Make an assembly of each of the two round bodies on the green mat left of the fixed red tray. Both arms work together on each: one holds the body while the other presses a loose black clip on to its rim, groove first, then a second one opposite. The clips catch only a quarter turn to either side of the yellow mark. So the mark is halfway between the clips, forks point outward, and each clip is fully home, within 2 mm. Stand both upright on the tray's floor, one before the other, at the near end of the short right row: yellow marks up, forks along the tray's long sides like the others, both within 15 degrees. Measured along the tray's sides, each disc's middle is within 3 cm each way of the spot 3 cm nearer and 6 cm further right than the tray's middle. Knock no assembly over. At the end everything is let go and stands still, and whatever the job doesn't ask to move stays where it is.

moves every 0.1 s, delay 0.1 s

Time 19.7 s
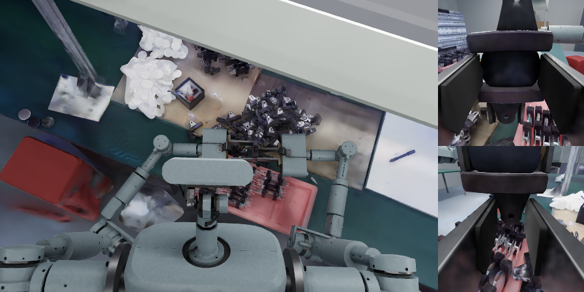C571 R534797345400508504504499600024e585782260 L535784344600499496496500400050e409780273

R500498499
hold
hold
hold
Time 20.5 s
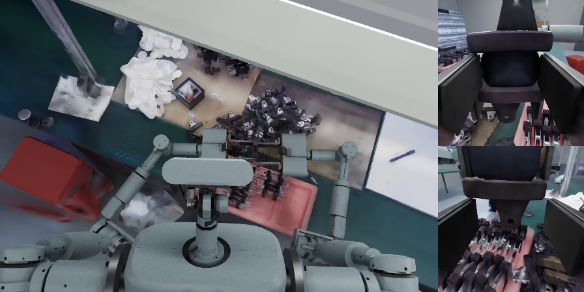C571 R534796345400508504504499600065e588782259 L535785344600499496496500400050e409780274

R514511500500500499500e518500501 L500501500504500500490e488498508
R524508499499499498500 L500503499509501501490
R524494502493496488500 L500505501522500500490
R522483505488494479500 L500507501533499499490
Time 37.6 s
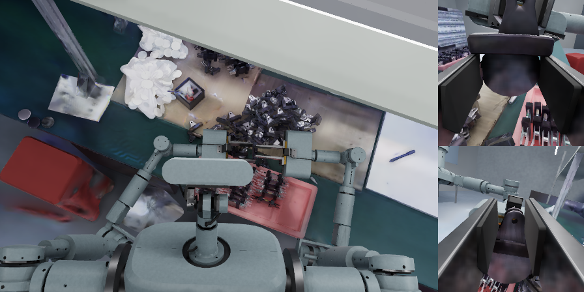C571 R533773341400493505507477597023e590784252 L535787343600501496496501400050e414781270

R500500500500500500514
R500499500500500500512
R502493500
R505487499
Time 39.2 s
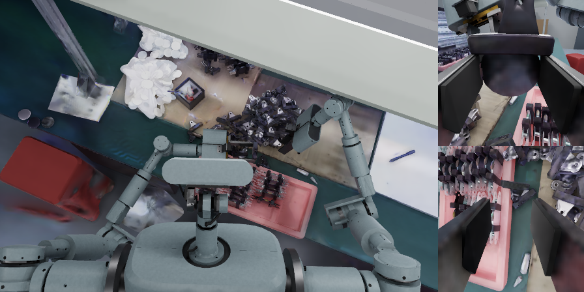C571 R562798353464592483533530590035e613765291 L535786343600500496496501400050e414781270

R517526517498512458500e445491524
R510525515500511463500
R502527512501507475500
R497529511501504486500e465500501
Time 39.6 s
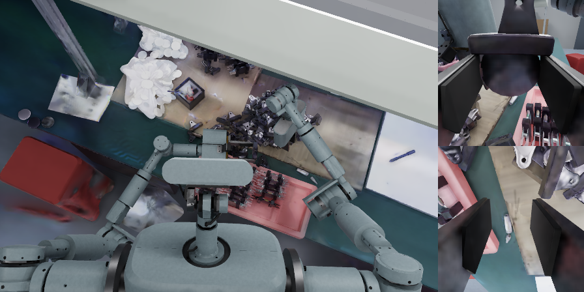C571 R569811359519596479561505579035e596760303 L535786343600500496496501400050e414781270

R493521506500502495500e472502497
R492514502
R496507501
Re494501498
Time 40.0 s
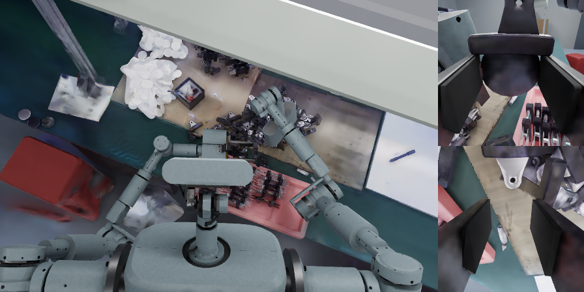C571 R567818362526594479563500578035e587760303 L535786343600500496496501400050e414781270

Re494501498
hold
hold
hold
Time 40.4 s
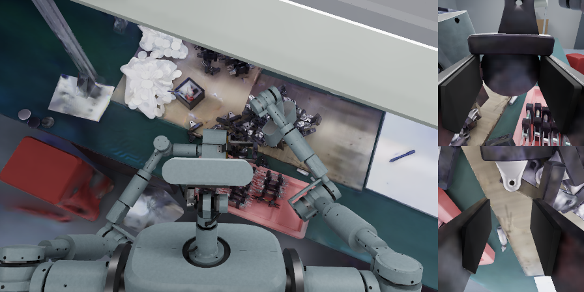C571 R567818362526594480563499578035e585760302 L535786343600500496496501400050e414781270

R498504502500499500500
R497508503
R496511503500498500500e485502495
R495513503e481503494
R493512502
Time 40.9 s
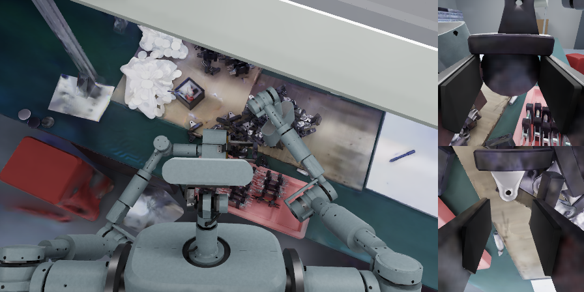C571 R566822364527594480561499579035e583760302 L535786343600500496496501400050e414781270

R495509502
R497506502
R498505502e489500497
R499503500e490501497
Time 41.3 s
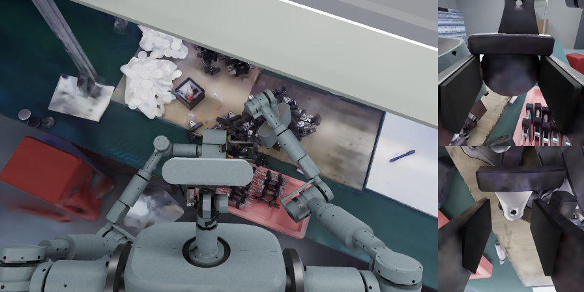C571 R565826365527594480561500579035e579760301 L535786343600500496496501400050e414781270

R497501498
hold
hold
hold
R500500500500499500483
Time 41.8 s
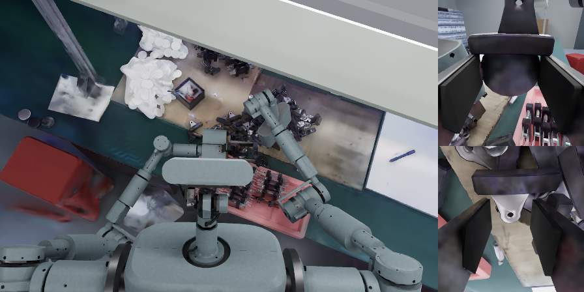C571 R564826365527594480561499579035e577760301 L535786343600500496496501400050e414781270

R500500501500499500483
R500500500500500500494
R500500500500500500495
R500500500500500500495
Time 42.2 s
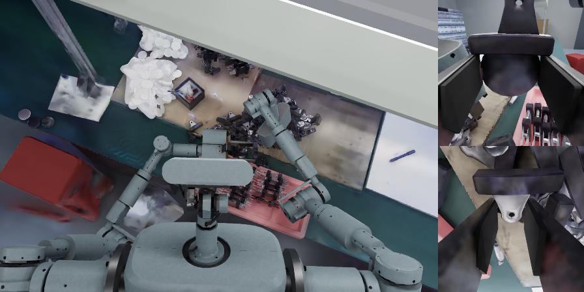C571 R564827365527594480561499579023e577761301 L535786343600500496496501400050e414781270

R501500500500500500505
hold
R500499500
R499488499
R498478498
R495471495501498508500e497507491
R492467491502496516500e501513484
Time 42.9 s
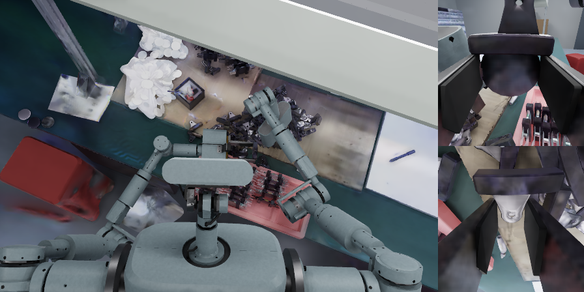C571 R564820364525595480560501580023e578762299 L535786343600500496496501400050e414781270

R487477484506493530500
R483487479508490542500
R486491475511491544500
R486490476514491545500
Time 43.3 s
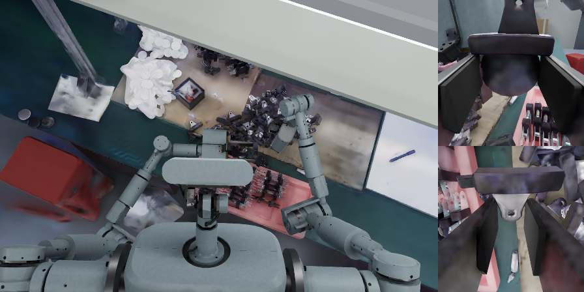C571 R556810357478597491543518588023e581771285 L535786343600500496496501400050e414781270

R487490475517492544500e520527439
R488490475518494543500e517522438
R488491474520496541500
R486491476521499540500
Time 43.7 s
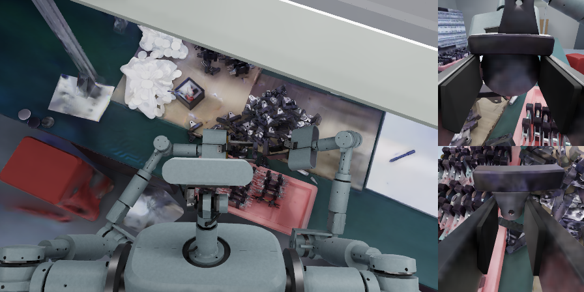C571 R549805347422562510520509598023e586782261 L535786343600500496496501400050e414781270

R478498484515500528500
R471505493508501516500e493502478
R473504498504500508500e501502488
R481506499
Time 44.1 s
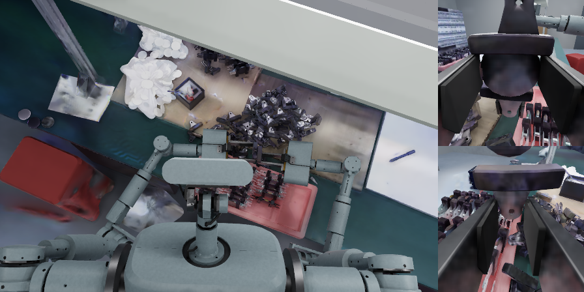C571 R539804343406526520519494598023e582784246 L535786343600500496496501400050e414781270

R491503500
R498500500
hold
hold
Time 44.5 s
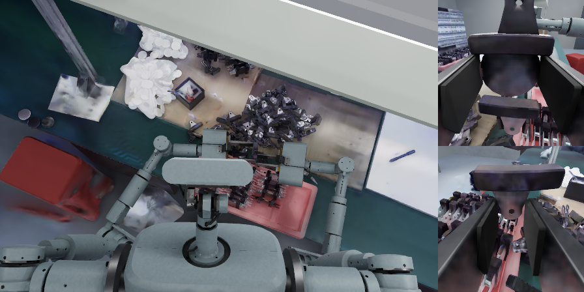C571 R535805343405526519519495598023e582784246 L535786343600500496496501400050e414781270

R499497500499496500500
R498494500499493499500
R499491501500495499500
R500489500e517501503
R500489500e518501499
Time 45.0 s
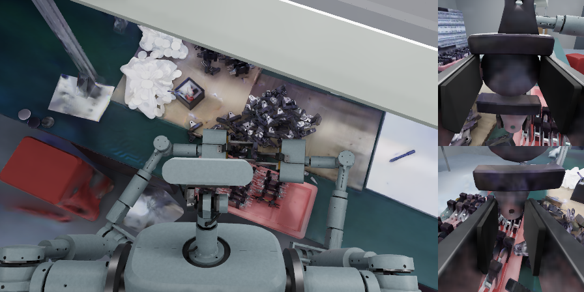C571 R534802343404527513512496599023e584784249 L535786344600500496496501400050e414781270

R501491498
R501492499
R500494500
R500497500e507500501
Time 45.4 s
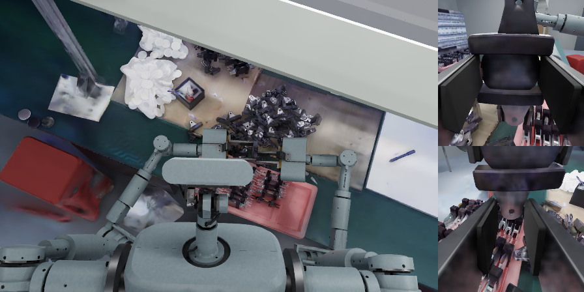C571 R535799343405527512512496599023e588784249 L535785344600499496496501400050e415781270

Re508500501
hold
hold
hold
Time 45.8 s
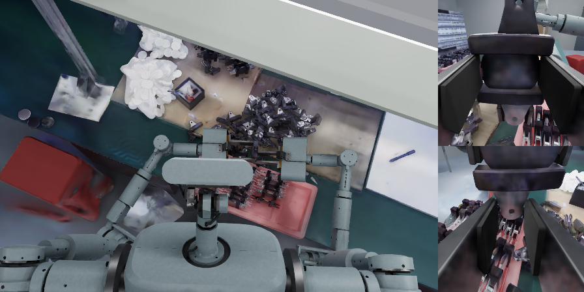C571 R535798343405527512512496599023e590784248 L535785344600499496496501400050e415781270

R500501500500499500540
R500502501499500500540
R503508501499500500535 Le486500508
R506513500500499500515 Le482499510
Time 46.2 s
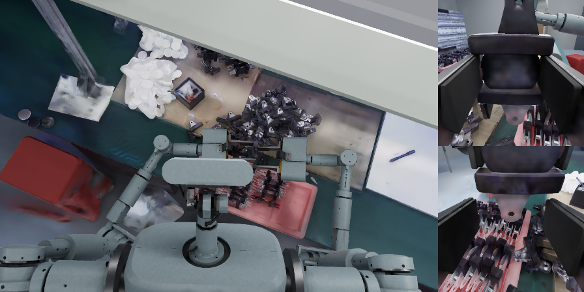C571 R534799342404527512511496599064e591784249 L535785344600500496496501400050e414781270

R519507501498499497500e519499505 L499502499504501500490
R530500502496498495500e525497510 L500502500508500500490
R525481508488495484500 L501505501521500500490
R516462513479492473500 L500508500533500500490e490499507
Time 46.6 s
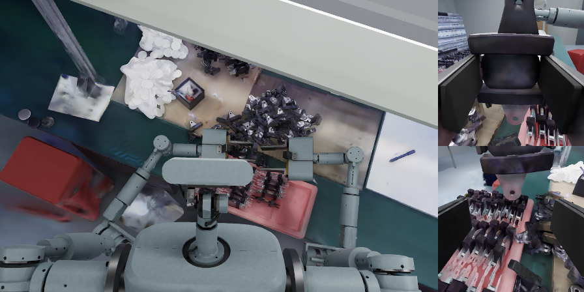C571 R543800342407535506508504600073e598782255 L535787343600500496496513401050e411781272

R502453517480491471500 L500509500538499500490e489499506
R491454518480491470500 L499511500542500500490
R480469513487493480500 L500510501541500500490
R475484509494496488500e475478538 L500509501539500500490
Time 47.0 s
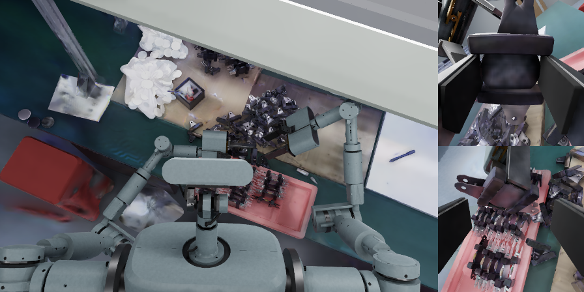C571 R542782348428566479504534594073e604771285 L535791343600500496497569427050e411780273

R483499501496498494500e480493514 L500507500527500500490
R488505498 L500505501516499500490
R495505498 L500502501508499500490e490500505
Le489499506
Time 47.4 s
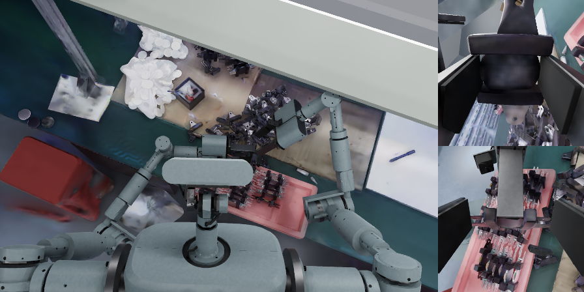C571 R536781349434570474504539592073e598767293 L535793344600500496499590457050e412780273

hold
hold
hold
hold
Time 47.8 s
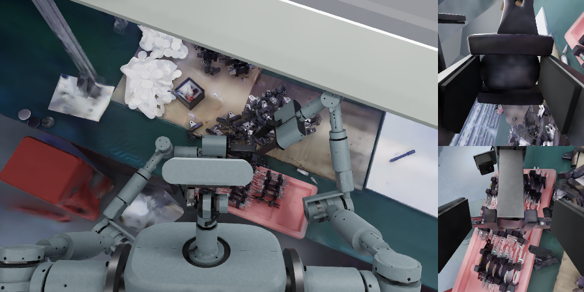C571 R535782349434570473504539592073e598767293 L535793344600500496499591458050e411780273

hold
hold
hold
hold
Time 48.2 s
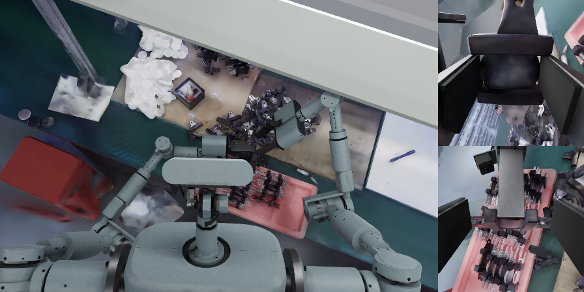C571 R535782349434570473504539592073e597767293 L535793344600500497499591458050e410780274

hold
R497504498
R493508495
R491509495500500499500
R491510495
R493507496
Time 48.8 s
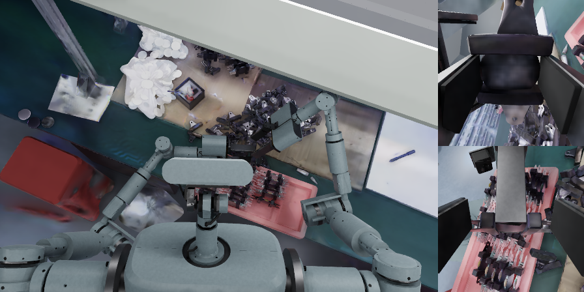C571 R533785347435571473504539592073e596768292 L535793344600500497499591458050e410780274

R495506497
R497503499
hold
hold
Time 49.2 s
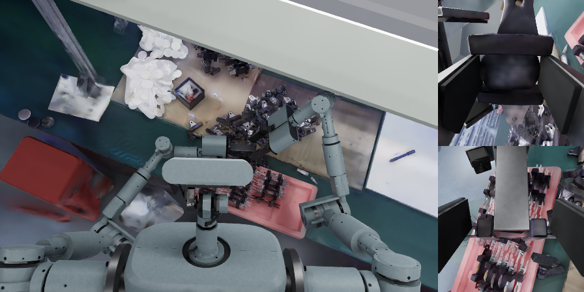C571 R531787346435571473505539592073e595769290 L535793344600500497499591458050e410780274

hold
R500500500499500500482
R500500500500500500482
R500500500500500500494
hold
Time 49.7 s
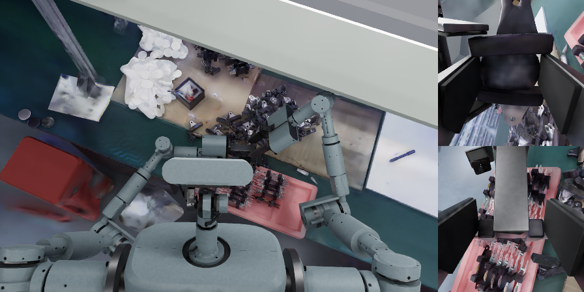C571 R531787347434571473505539592059e595769290 L535793344600500496499591458050e410780274

hold
hold
R500500500500500500507
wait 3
L500500500500500500516
L500500500500500500516
L500500500500500500511
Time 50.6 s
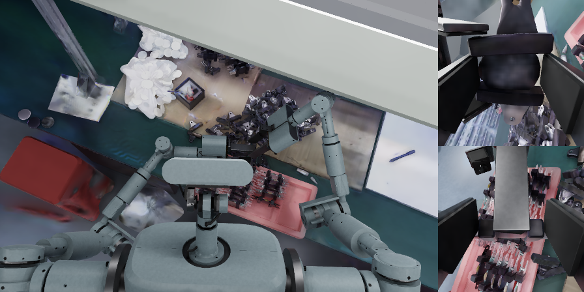C571 R531787347434571473505539592059e595769290 L535793344600500497499591458060e410780274

hold
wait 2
R502500500 L497500500
R503500500 L494500500
R512502492502495500500 L480500501
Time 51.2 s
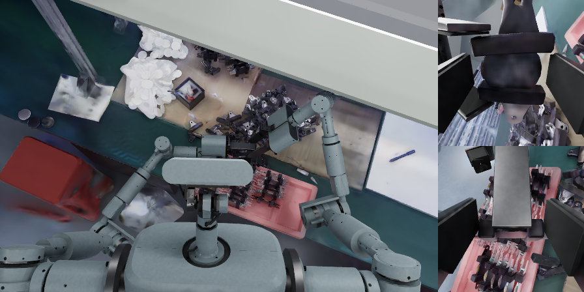C571 R531787346435571473505539592059e596769290 L534793344600500497499591458066e408780273

R520504485505489500500 L467499500
R520510469509477501500 L456498501
R518515454513467502500 L450497500
R517516449513463504500 L445496501
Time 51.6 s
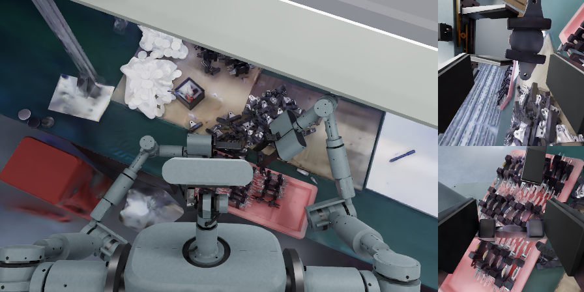C571 R538790336442574465479528594059e601770288 L519792344600500496499591458066e399781271

R517516447511461505500 L442495500
R517517445509460507500e508508485 L442495501e480501486
R517518444507458509500e506509483 L443495501e485501486
R513519454504466508500 L460495503
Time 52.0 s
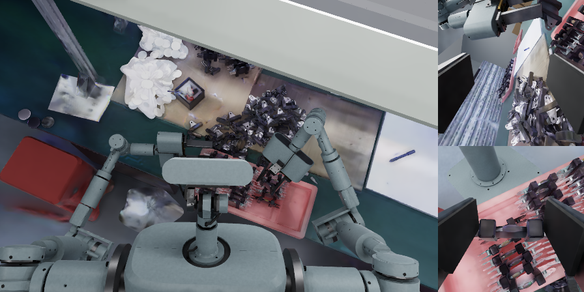C571 R544797312463577448426509566059e607773282 L494789345600500496498591458066e387782267

R511520464503474506500 L474498502
R506516480501486503500 L487500500
R502512494500496501500 L496501500
R501506499 Le508502499
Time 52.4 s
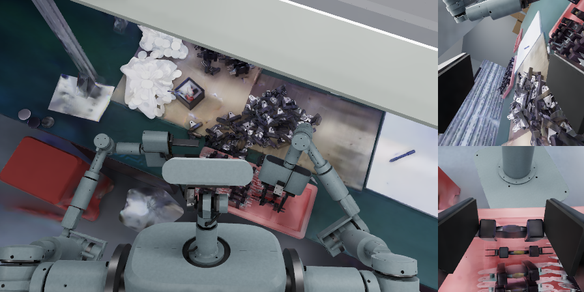C571 R547804299475577441408500539059e610775277 L485788345600500496499591458066e383782265

Le508502499
hold
hold
hold
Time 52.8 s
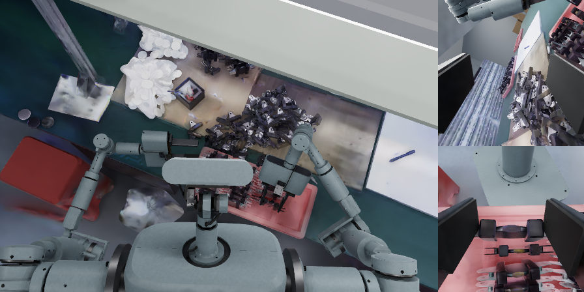C571 R548805299475577441408499538059e610775277 L485788346600500496499591458066e384782264

hold
R500511499500500499500
R500522499500499499500
R500528498499498499500
R501530498499498498500
R499521499
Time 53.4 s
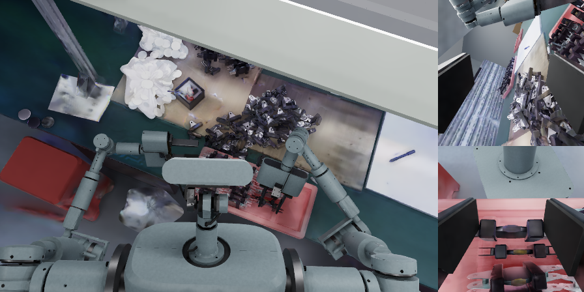C571 R547815299477577440407501537059e611775275 L485788345600500496499591458066e384782264

R497513500
R493508502
R490505503
R494506502
